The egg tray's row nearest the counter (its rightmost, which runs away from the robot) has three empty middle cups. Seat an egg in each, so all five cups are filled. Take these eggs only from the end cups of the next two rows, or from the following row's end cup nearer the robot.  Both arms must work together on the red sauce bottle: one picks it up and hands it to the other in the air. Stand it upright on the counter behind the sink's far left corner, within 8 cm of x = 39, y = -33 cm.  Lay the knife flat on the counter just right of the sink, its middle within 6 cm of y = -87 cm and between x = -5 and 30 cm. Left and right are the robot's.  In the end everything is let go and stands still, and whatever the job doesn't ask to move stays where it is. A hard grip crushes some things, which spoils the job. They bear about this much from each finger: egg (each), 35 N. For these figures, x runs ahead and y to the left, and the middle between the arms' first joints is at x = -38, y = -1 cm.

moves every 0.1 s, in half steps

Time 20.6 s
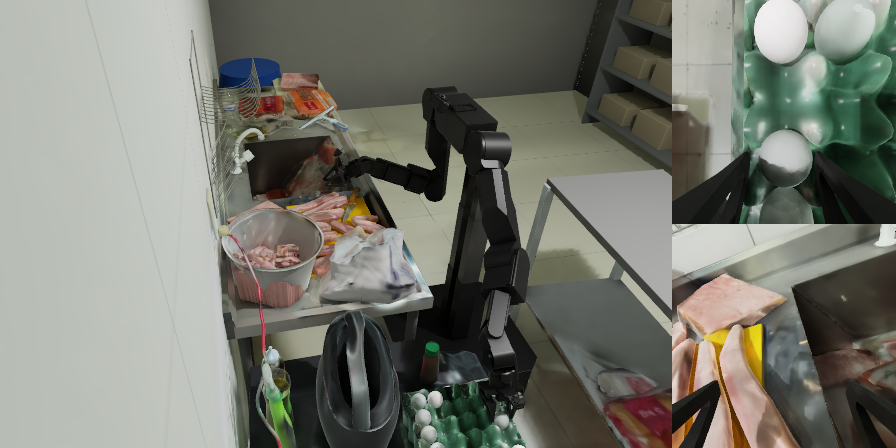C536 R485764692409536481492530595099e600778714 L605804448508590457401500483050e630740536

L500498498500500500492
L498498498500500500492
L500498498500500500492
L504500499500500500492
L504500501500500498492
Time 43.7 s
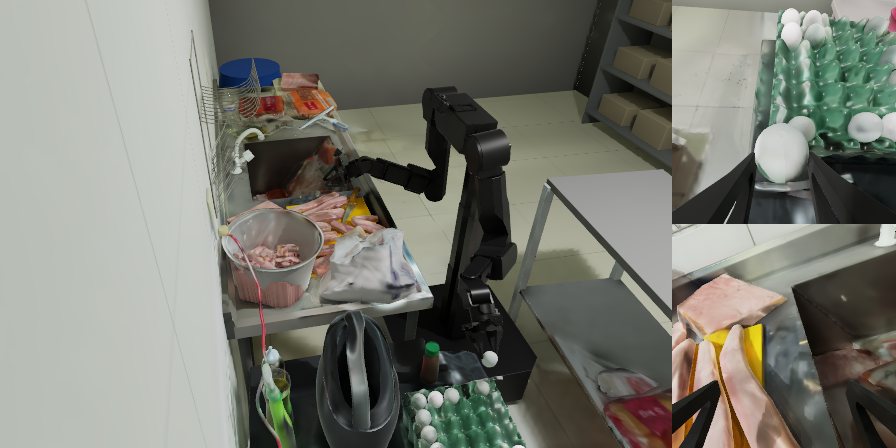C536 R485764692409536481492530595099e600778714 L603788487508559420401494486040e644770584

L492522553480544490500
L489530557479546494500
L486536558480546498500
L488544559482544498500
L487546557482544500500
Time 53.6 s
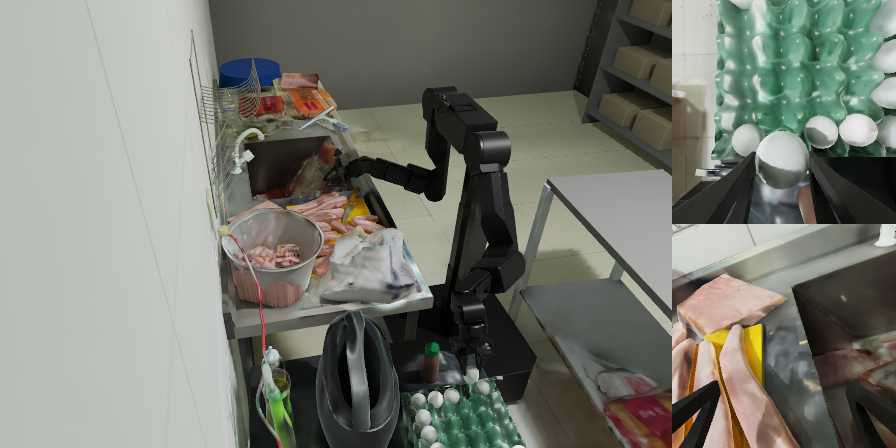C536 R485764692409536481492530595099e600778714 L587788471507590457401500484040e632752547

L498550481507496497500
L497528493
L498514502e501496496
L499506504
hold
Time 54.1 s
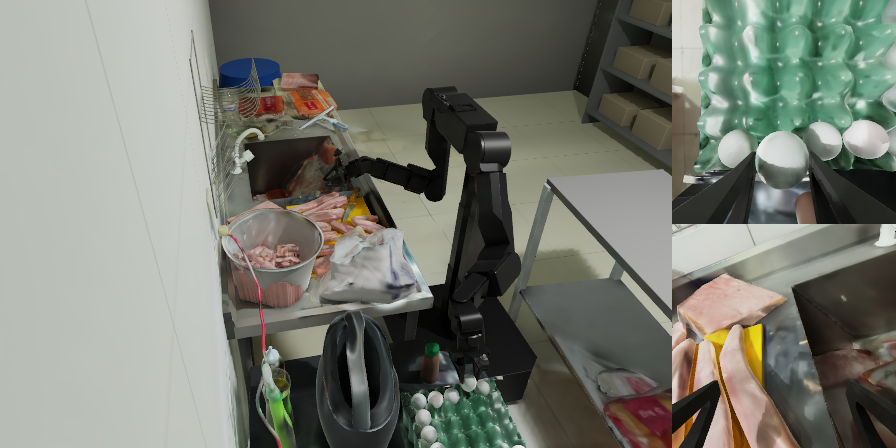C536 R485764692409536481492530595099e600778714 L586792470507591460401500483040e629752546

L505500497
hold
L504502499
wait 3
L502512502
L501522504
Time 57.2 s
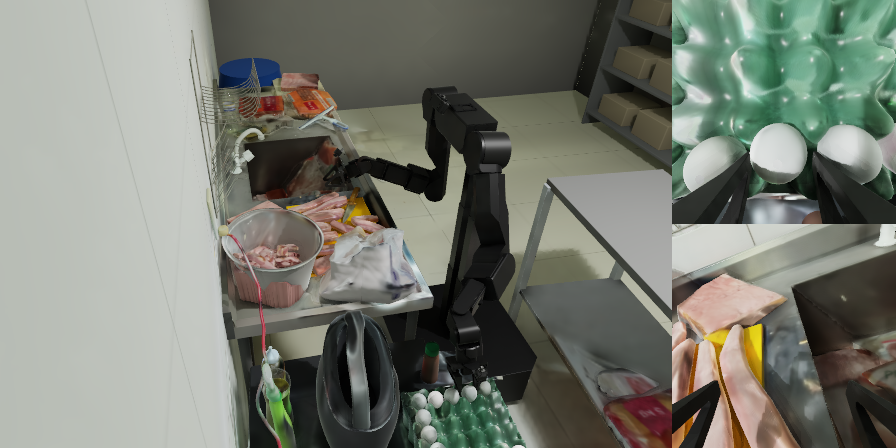C536 R485764692409536481492530595099e600778714 L587805471507592460401500483047e628755550

L497442495
L502418490
L520410502484516497505
L532416523476528497505
L552444547470538498511
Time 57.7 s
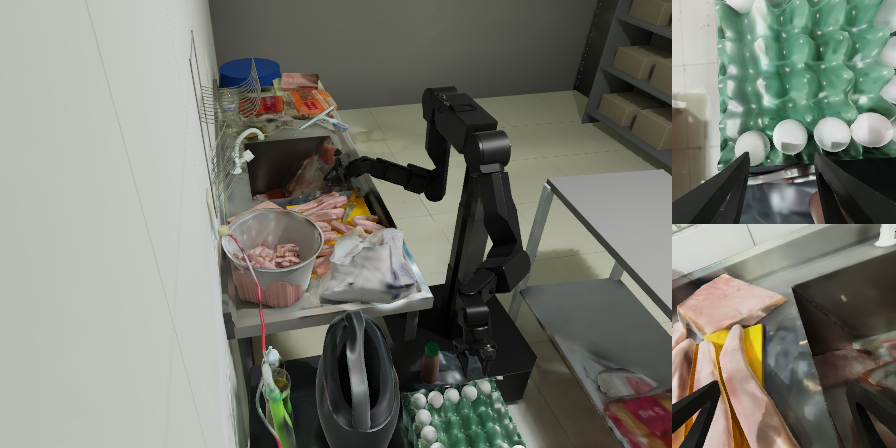C536 R485764692409536481492530595099e600778714 L591787472503587451400500495052e640753551

L552466559467544504509
L545494570468544506511
L536502568470542506507
L517512567471542511509
L512520565471540511506
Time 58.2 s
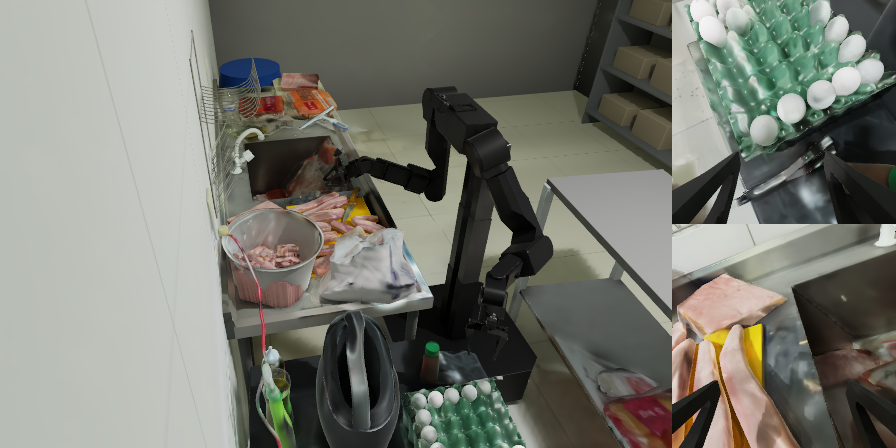C536 R485764692409536481492530595099e600778714 L597787486472568432406497535067e665755572

L505538568475540511508
L499546567477540514505
L498556563479538512506
L500570563482538511500
L496584564482538509506
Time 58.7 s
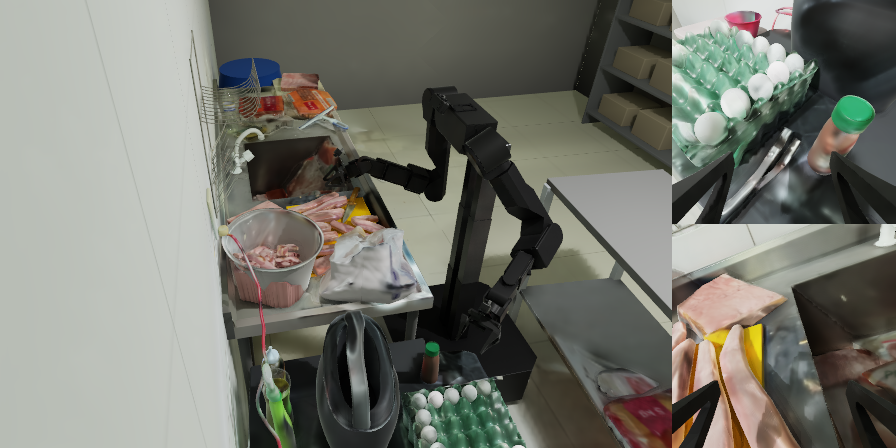C536 R485764692409536481492530595099e600778714 L591793501436540435428497569076e675753584

L492592562482538509500
L478600551488532510500
L470604537490528510500
L468580518492518509500
L468558506497510504500
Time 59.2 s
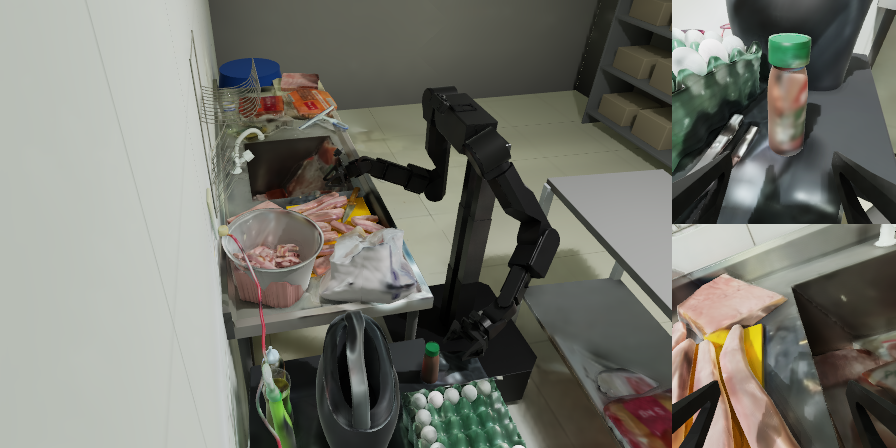C536 R485764692409536481492530595099e600778714 L584811512417523449447499585078e671755580

L487530504
L498520500
L498506498
L498504500
L496504499
L496504499
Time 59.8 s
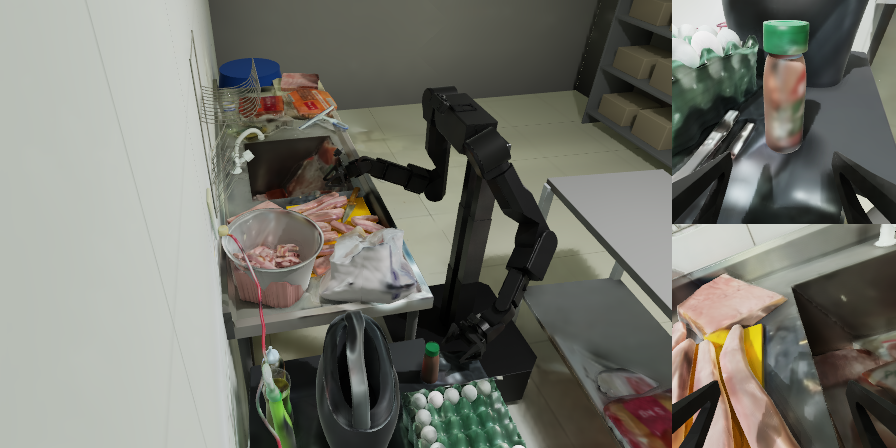C536 R485764692409536481492530595099e600778714 L584814512417523449448500585078e669756579

L498504500
hold
hold
hold
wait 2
L482504490
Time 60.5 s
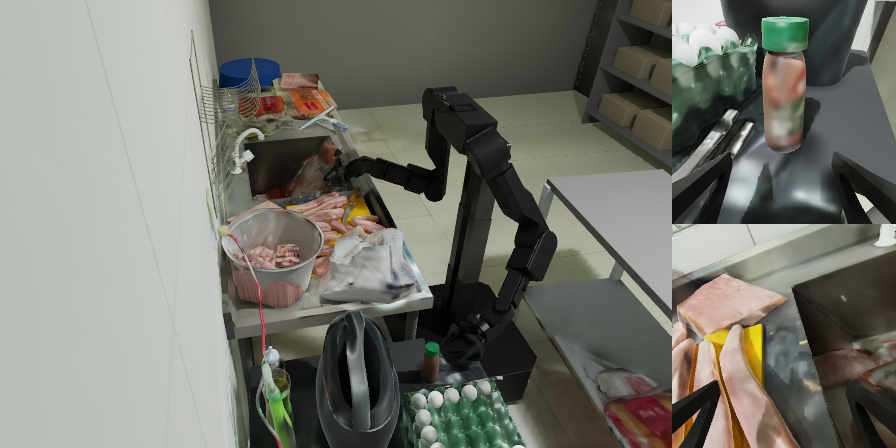C536 R485764692409536481492530595099e599778714 L583814512417524450448500585078e668756578

L465508481
L445510469
Re495498524 L440514464
Re495498527 L444520465
R501500496 L450520466
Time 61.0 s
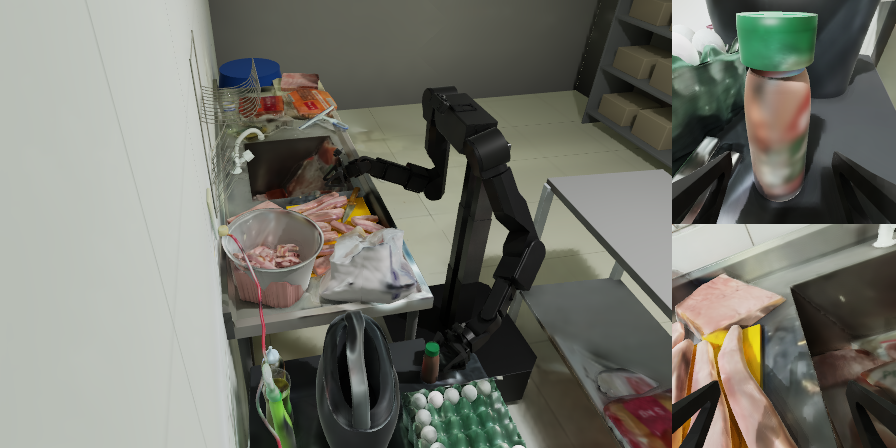C536 R485764692409536482492529595099e599777717 L569816505416522450449500586078e656760571

L463518472
L472516478
L481514484
Re496498522 L484512489
Re496498522 L493506493500500500491
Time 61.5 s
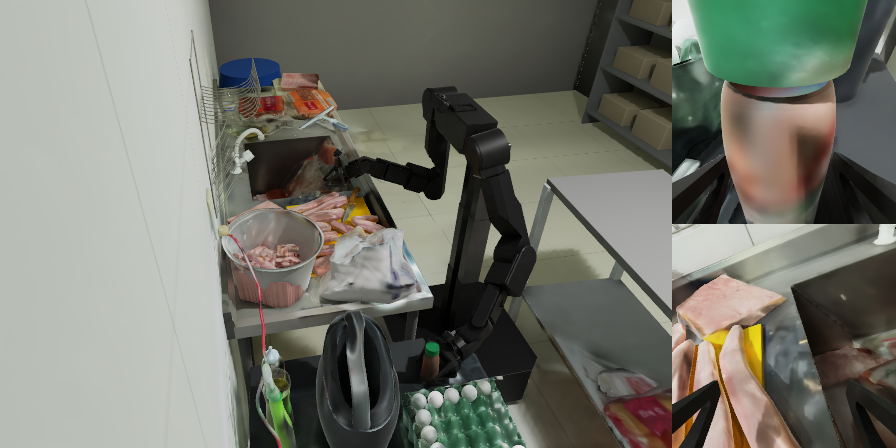C536 R485765691409536481492530595099e599777718 L562819500417523450448500586077e648761566

L498504498500500500491
L504504499500500498482
L502502500500500498482
L502502500500500500482
L502500500500500500482
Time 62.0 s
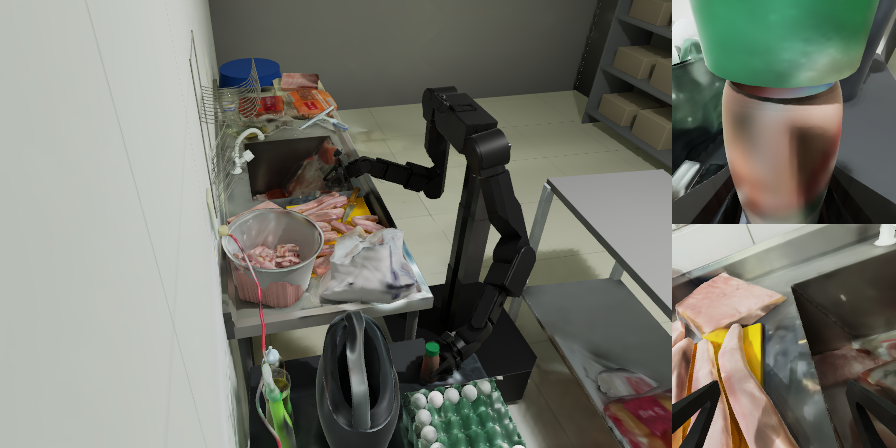C536 R485765692409536481492529595099e598777719 L562819500417523450448500586049e648761566

L502502500500500498482
L502500500500500500482
L500500502500500500491
L502500500500500500491
L504486503500500500491
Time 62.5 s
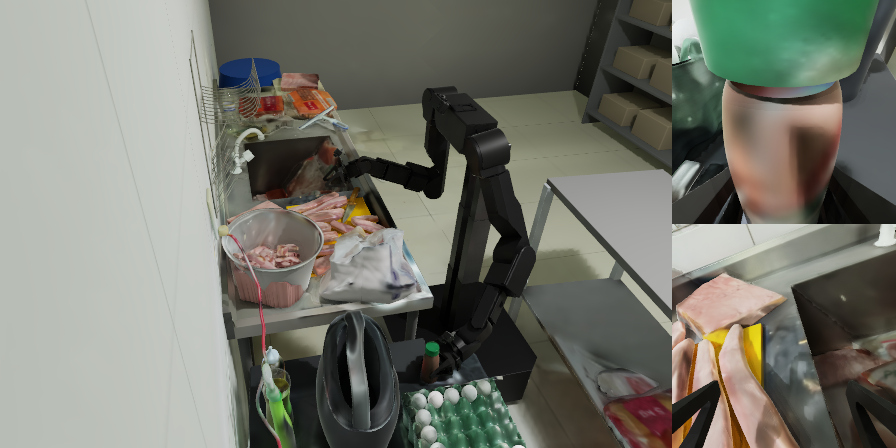C536 R485765692409536481492529595099e598777719 L562819500417524450448500586048e649760566

L508474502
L539454510
L575440515
L600430518
L601428524
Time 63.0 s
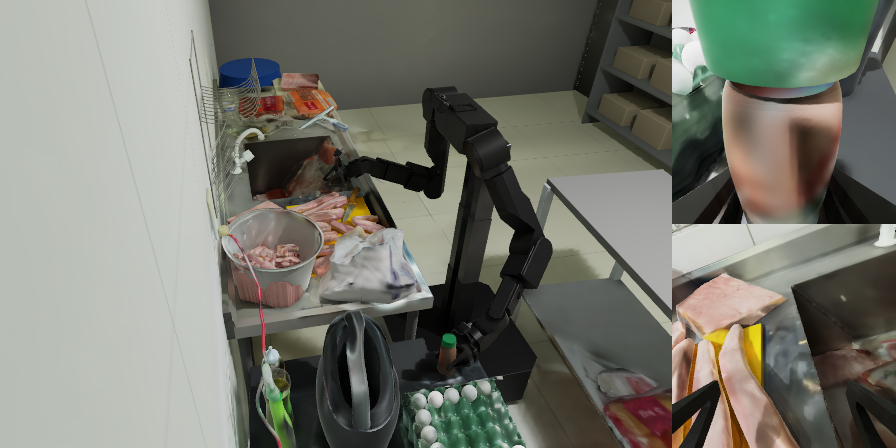C536 R485765692409536481492529595099e598777720 L578811502417527450449500586048e664754570

Re495498513 L589408534497508506490
Re495498513 L580392538497514506490
L562370549497526506490
L546358556497534506490
L528358575493540505490
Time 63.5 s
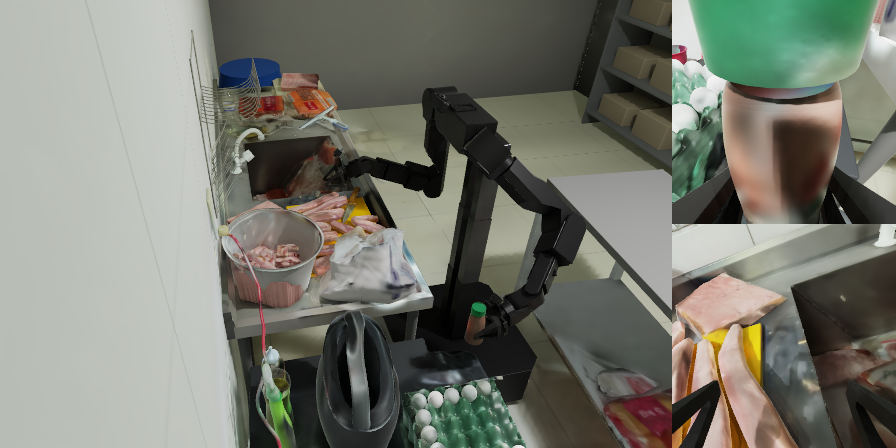C536 R485765692409536481492529595099e598777721 L597788515409526467465498594048e687736576

L516362585493544505490
L496388615497544506490
L485408628495544503490e538442526
R511490498504490503500 L468428642497542506490e526470532
R521480496507482504500 L464442644497538506490
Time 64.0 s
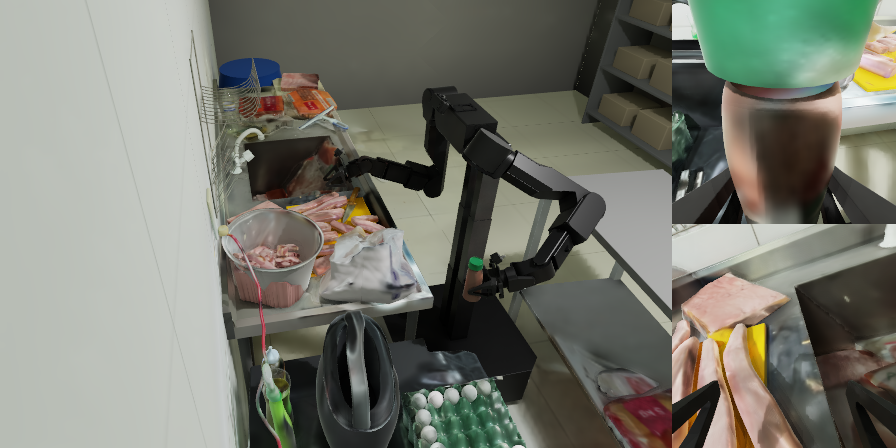C536 R486764691409535478488529595099e598776724 L595767542403525501501500600048e697720579

R534468503513472507500 L464456652501538504490
R538460501513466509500 L459462657501538504490
R539458508517468509495 L459462657501538504490
R540458506517468509495 L459458657503538507490
R540456506515466509494 L455458656503538507490
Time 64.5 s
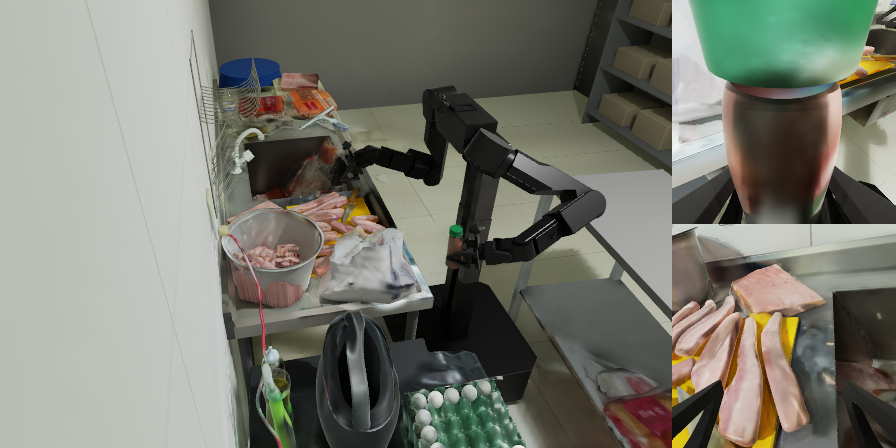C536 R497755688418534454457518589093e600771742 L587762578409527531532499595048e697721581

R539458510515468509500 L453458654503536507490
R537460511514468511500 L444454652502536511490
R540460504513466509500 L438454651502534511490
R540464504513468509495 L431456645504532511490e433608499
R543462500513466509495 L427454643506530511490e413624507
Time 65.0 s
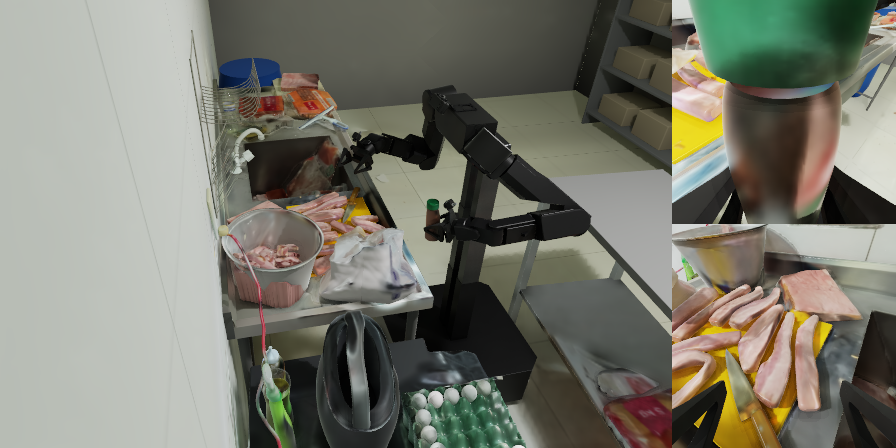C536 R508746687434534433430506571087e598760761 L574759612422529555557498582048e686738580

R546468495509466506500 L417456634506524513490
R544468494509466508500 L415458634506522511490
R547472487505466505500 L404464626506518511490
R550474485505466505500 L399466621508516512490
R553476480503464505500 L394476612509514506490
